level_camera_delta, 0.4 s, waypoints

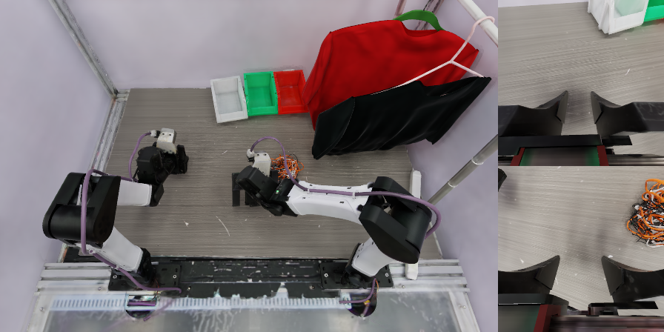R -8 804 352, -29 75 60, 96 21 19, 89. L -254 811 502, 19 41 89, 98 -4 -19, 46. Camera 854, -1 87 49, 100 1 0

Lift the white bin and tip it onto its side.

L600464631489463505499
